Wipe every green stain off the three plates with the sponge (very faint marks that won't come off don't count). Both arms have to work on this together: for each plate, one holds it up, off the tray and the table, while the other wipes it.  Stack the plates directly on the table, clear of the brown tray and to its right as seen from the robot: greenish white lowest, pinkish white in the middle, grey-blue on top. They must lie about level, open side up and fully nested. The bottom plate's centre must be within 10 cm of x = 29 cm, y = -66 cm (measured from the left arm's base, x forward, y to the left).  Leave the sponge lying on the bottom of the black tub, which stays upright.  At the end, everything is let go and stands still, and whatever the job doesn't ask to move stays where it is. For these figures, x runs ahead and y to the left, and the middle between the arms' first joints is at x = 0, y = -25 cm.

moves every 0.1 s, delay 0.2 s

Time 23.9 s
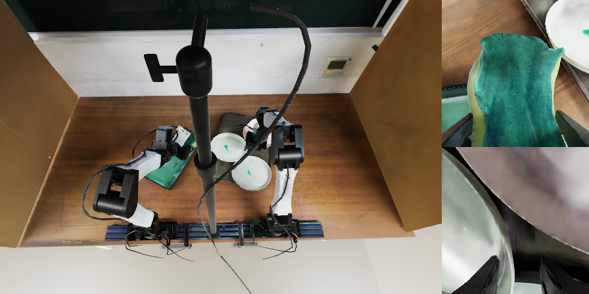C559 R536742392464593490592533477029 L463723390542569560581501442059

R500499500500500500491
hold
hold
hold
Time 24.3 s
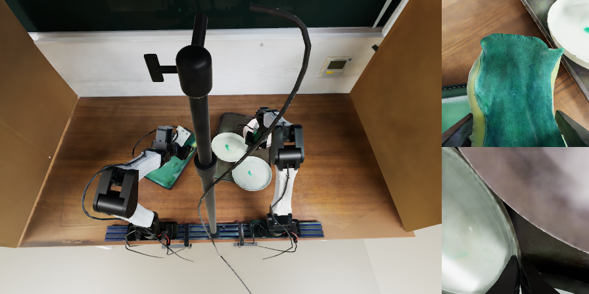C559 R535742392464593490591533477003 L463723390542569560581501442059

L503498501500499500490
L507496501500497500490
R499498501 L518489504500492500490
R498496502 L525482509500486500490
R498496503 L519481512501485500490
R496491504 L518473520503481500490
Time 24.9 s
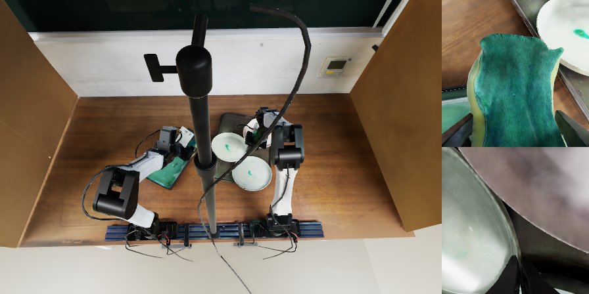C559 R535742392464593490591533477003 L470723387542570558581500442059

R494486506 L520472522503479500490
R493482508 L528469523504478500490
R494484512504499500497 L516479521503481500490
R496479512504500500497 L516488519502483501490
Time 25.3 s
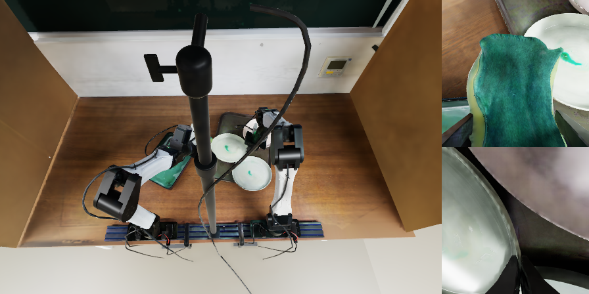C559 R534741391464592487591532476003 L479717388536570562586500450059

R497473510504500500497 L521492518501485501490
R497467512505500500497 L533489518502487501490
R501466512508498500497 L536490517502491500490
R505466512511497499497 L536493516503493500490
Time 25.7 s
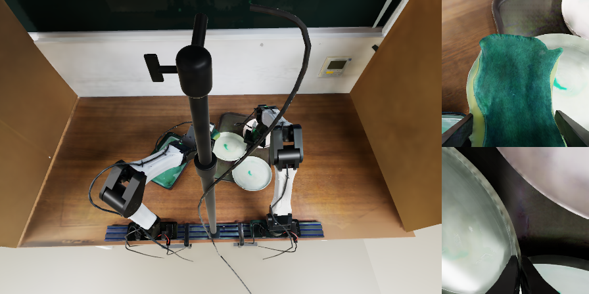C559 R533736391464592485592532475003 L491713390529570565591500459059

R508464510513496499497 L537497515502495501490
R508466510513496499497 L525498513502495501490
R512469508515495499497 L525500513502496501490
R515475506515494498497 L524502514503496501490
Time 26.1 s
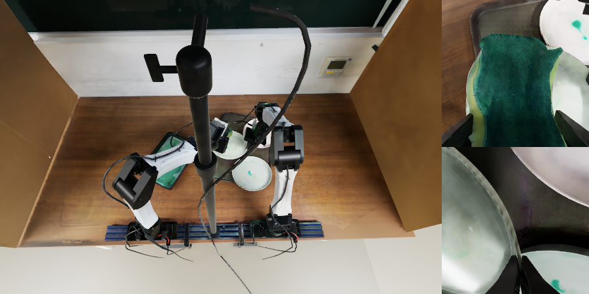C559 R534732392466593488592532479003 L504712391530570565591500458059

R517479503514494497497 L527504513503497501490
R517482503513495497497 L522504511502497501490
R514484503511496498497 L516504513502497501490
R512484503509497499497 L513504514503496500490
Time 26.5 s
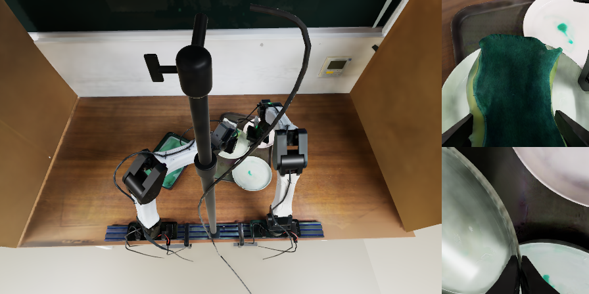C559 R537729392468595495594531486003 L512714391531570565590500457059

R510485503508497499497 L510507512503496501490
R509485503508497499497 L510507511503496501490
R508485504508498499497 L509505512503496500490
R508485504508498499497 L508502513503496500490
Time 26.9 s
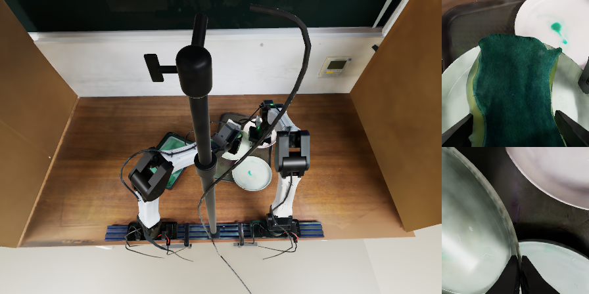C559 R539728392469595497595531489003 L515717392531570564590501456059

R507485504507499500497 L507502513503496500490
R506485504507499500497 L507503512503496500490
R506485505507500500497 L506504512503496500490
R505485505506500500497 L504502512503496500490
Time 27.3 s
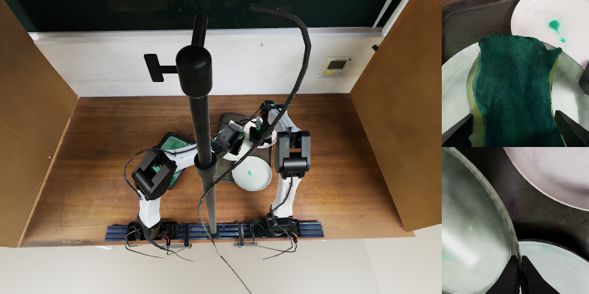C559 R539728392469595498595530491003 L517718392531570564590500456058

R504487504505500500497 L503500512503496500490
R502493502503499500497 L503499511503496500490
R501497501 L502499511503496501490
L502499511503496501490
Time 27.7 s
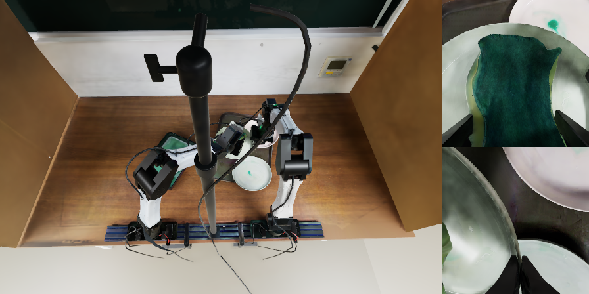C559 R541725392469595503595531492003 L517719392531570564590500456058

L501499509503496500490
L501499506502497500490
L500499503
hold
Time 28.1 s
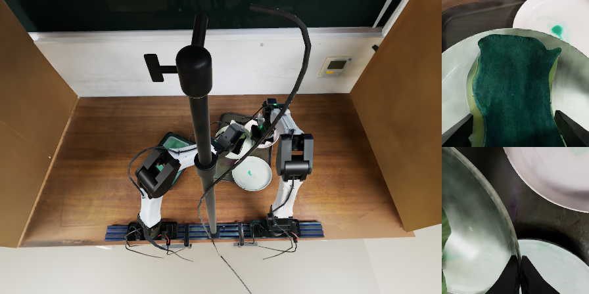C559 R541725392469595503595531493003 L518719394529569567591501459058

hold
hold
L499511500500501500507
L498524500
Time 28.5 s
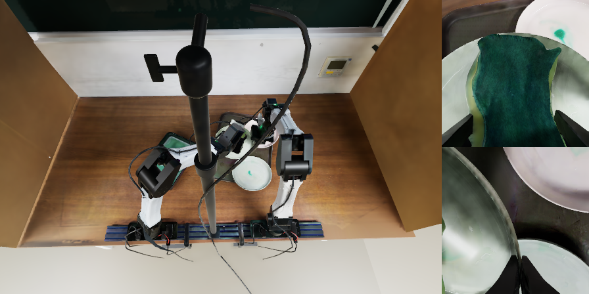C559 R541725392469595503595531493003 L518719395528568568592502460058

L492527503496503501500
L483530503491506504500
L478524499492508502500
L474517497494509500500
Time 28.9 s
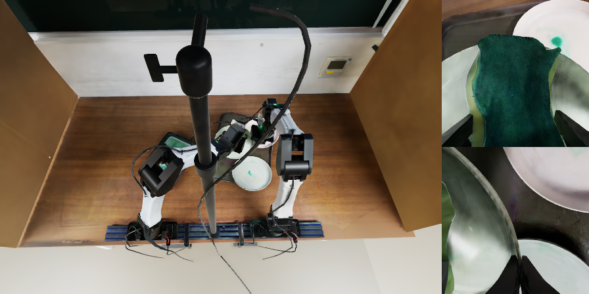C559 R541725392469595503595531493003 L519722397531567568591499459058

L483516485500510499500
L494509477505511499500
L502508473505511503500
L509509473502511506500
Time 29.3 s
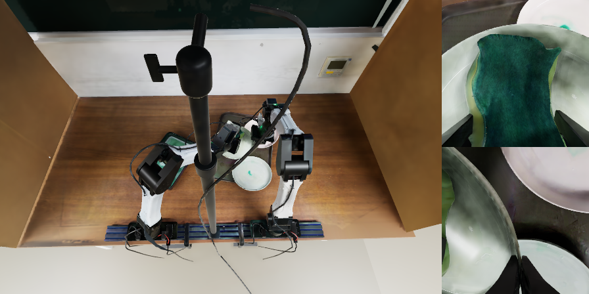C559 R541725393470595503595530493003 L515725398537564568589498454058

R498499501 L514510477497512510500
R497499501 L513510483493512512500
R496498501 L509508495492511510500
R496499501 L507511505493512506500
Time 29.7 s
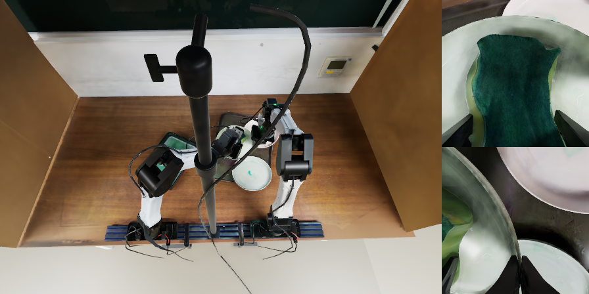C559 R542725393472596503596529494003 L519725393538565565585502448058

R496499501 L502513510497512500500
R497499500 L498515513499513495500
R497499500 L485516512500512493500
L475519507499512493500
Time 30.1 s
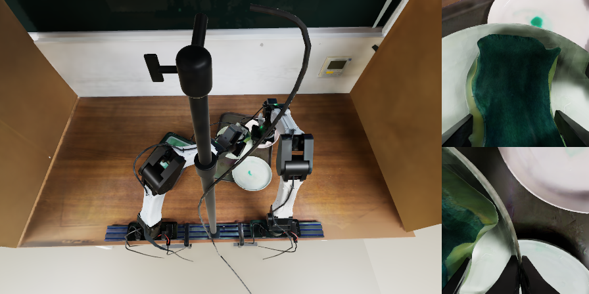C559 R541725393470595503595530493003 L522724396541568561581504441058

L471520496496512497500
L467521489493511503500
L470521480491509509500
L476521473489508514500
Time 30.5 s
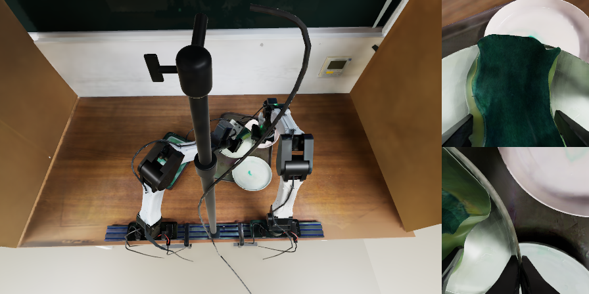C559 R541725393470595504595531491003 L521724400556560557573497432058

L488520469493509513500
R500500503 L499517470498509511500
R500500503 L507517474503510506500
R500500503 L512517474505511503500
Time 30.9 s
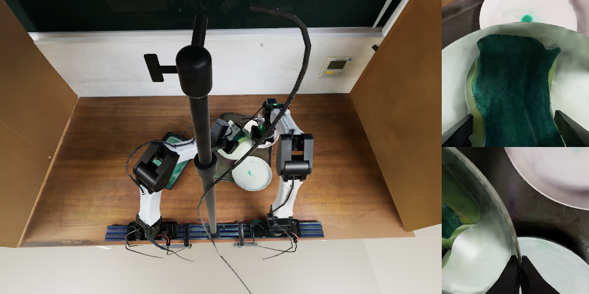C559 R541725392470595502595530494003 L517725396553567552569500428058

R499499503 L508518482503512500500
L502519490500512500500
L498521500494512502500
L496523506489513505500
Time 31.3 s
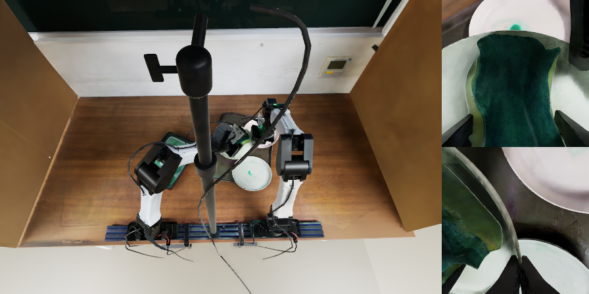C559 R541725393470595503595530494003 L522724395559561553564506423058

L486501501490507504500
R498499498 L476479493494501503500
L470458491497492502500
L467440496499485501500
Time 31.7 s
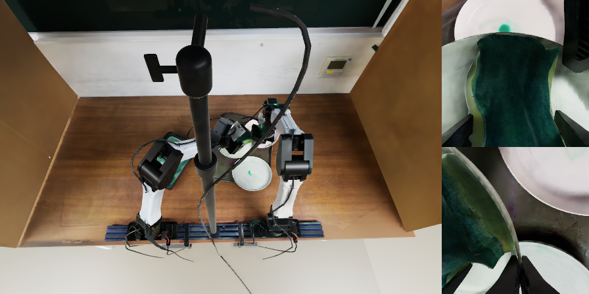C559 R541725393469595504595531492003 L522725395560567544558501419058

R505502500500500496497 L478447503503486498500
R506503499500500496497 L488461508505491496500
R506503499500500496497 L492481505503495497500
R505503499500500496497 L493493501501498498500
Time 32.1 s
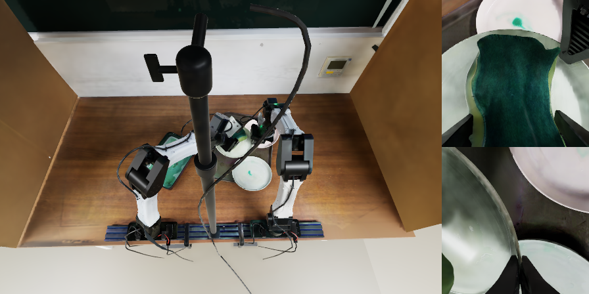C559 R540724393466594503594534492003 L516713393553570547566501425058

R504503499500500497497 L500500500500500500500
R503502499 L500500500
R502502499
L498499501
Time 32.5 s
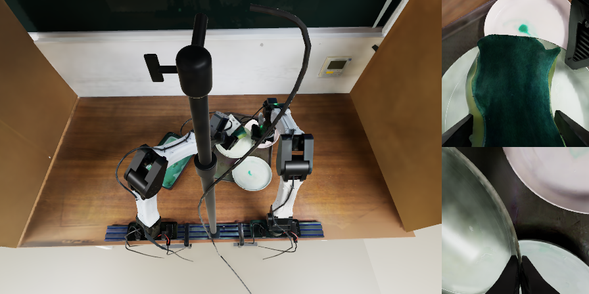C559 R541724393469595504595531492003 L515712394552569549568502426058

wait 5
R499501498
R499501498
R500501498
hold
hold
hold
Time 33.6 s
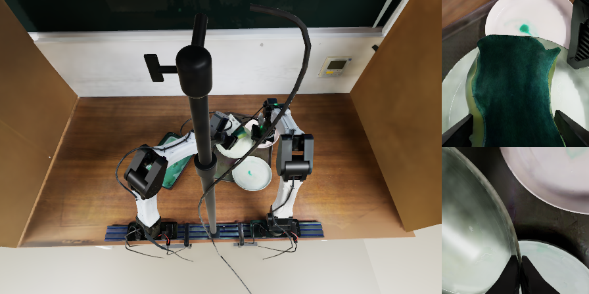C559 R541725393470595504595530492003 L515712394552570550568502427058

hold
R505501498 L496499500500498500500
R511501496500502500497 L491499499500495500500
R524502492500504500497 L480498498500490499500
R535502489500507500497 L469498496501485499500
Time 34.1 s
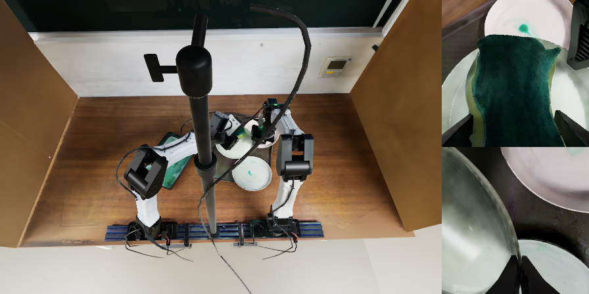C559 R542725392470595503595530492003 L515712394552570549568501426058

R533502490500506500497 L467497496501485500500
R533502490500506501497 L465495498502483500500
R534503489500505501497 L464496498502482500500
R539504487500506501497 L460498496501480500500
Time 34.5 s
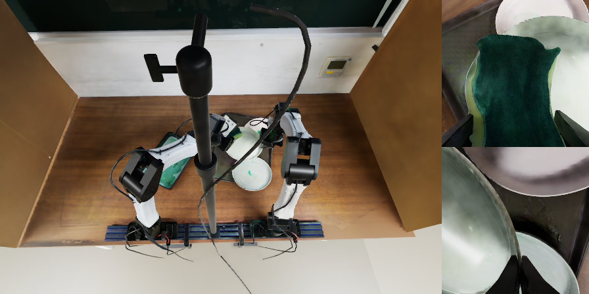C559 R551725388470595505594530485003 L510712393548570553574501432058

R540503487501506501497 L461498497501480499500
R539503487501506501497 L462497497502481499500
R538503487501506501497 L463498497502482500500
R538504487501506501497 L469499497501485500500
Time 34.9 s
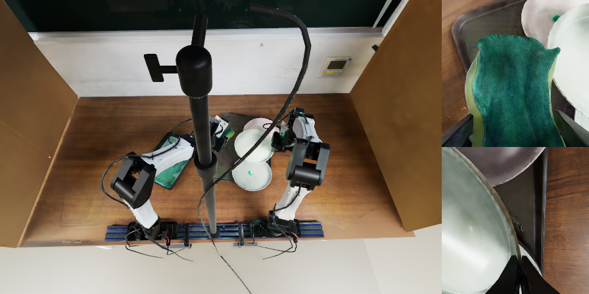C559 R565726383470595507592530477003 L501711392540569560583500444058

R539504487500506501497 L475500498501487500500
R539504487500506501497 L478502497501489500500
R539504486500506501497 L482503496501492501500
R539505485499506501497 L485503497501493501500
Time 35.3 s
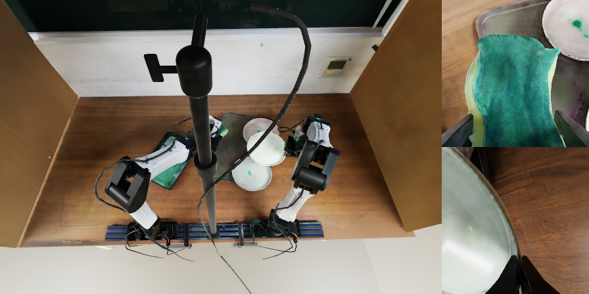C559 R578727378471595511590531468003 L495709392534568565589500454058

R538506485499505501497 L487501497501495501500
R539508485499505502497 L488501497501495501500
R540510486498505502497 L489501497501495501500
R540512488498505502497 L489502497501495501500
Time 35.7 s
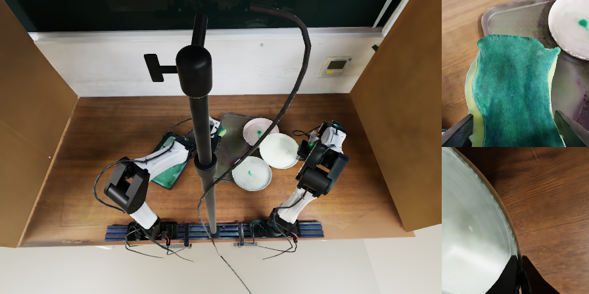C559 R593727372473595516587531460003 L494710392532568566590500456058

R540517491498504501497 L491501498501496501500
R539521491498503501497 L494501499
R534521492 L497500500
R528524494
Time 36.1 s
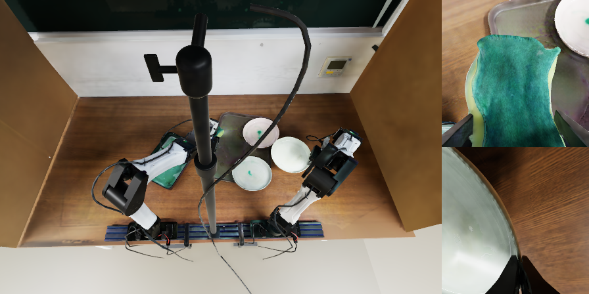C559 R605730367473595517583532454003 L491710391529568567591501459058

R523525498
R519525499499500501497
R516523498
R513521499
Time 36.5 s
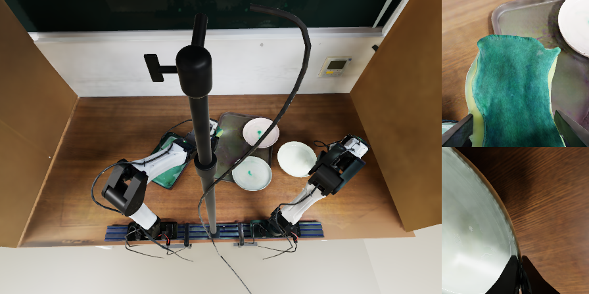C559 R611736364473595517583532454003 L491710391528568568592502460058

R510519500
R508518500
R507518499
R506519498
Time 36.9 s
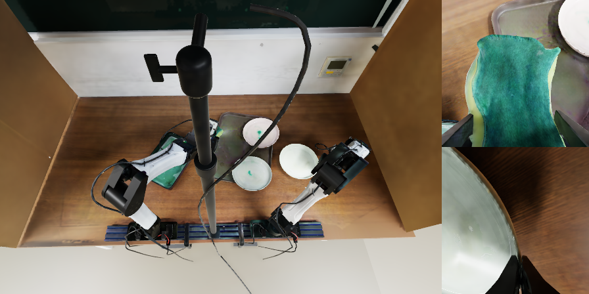C559 R614739364473595517583532454003 L491710391528568568592502460058

R504519498
R503519498497500502497
R501518497497500503497
R500516496497500503497
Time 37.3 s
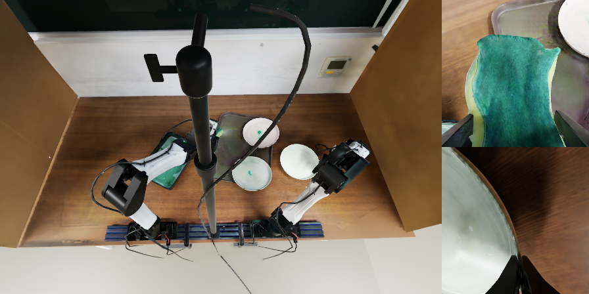C559 R615741365474595518583531454003 L491710391528568568592502460058

R499515495497500503497
R499515495496501503497
R499515495496501503497
R499514495496501503497
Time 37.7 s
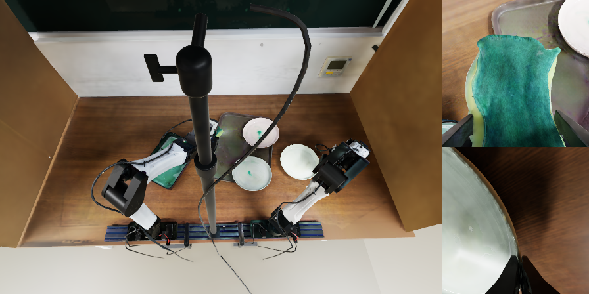C559 R616742365475595518584531455003 L491710391528568568592502460058

R499512496497501503497
R500507497
R500503499
hold
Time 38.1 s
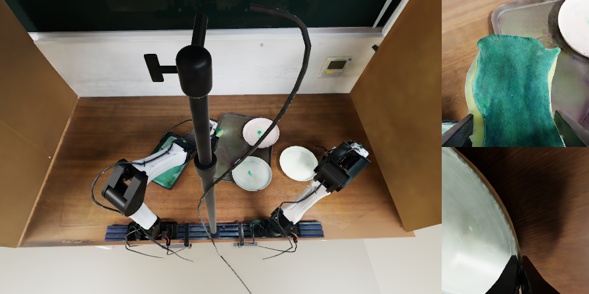C559 R615745364472595516583532454003 L491710391528568568592502460058

hold
R500500500500500500527
R500500500500500500527
R501493500500500500517
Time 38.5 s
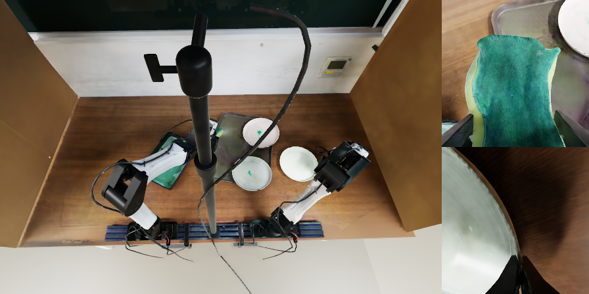C559 R615745364472595516583532453011 L491710391528568568592502460058

R501486500
R503473501
R506459503
R505453514503499495500
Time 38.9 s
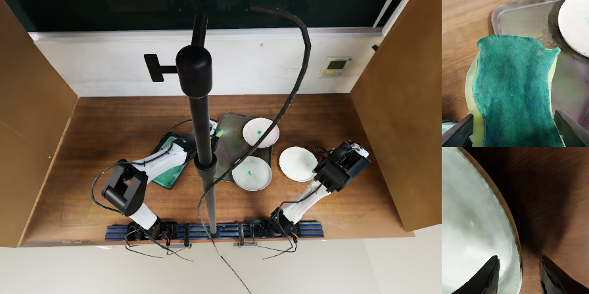C559 R613744362469594513581533452029 L491710391528568568592502460058

R500451522505497493500
R492459532505496492500
R481468539504494492500
R477475539503494493500
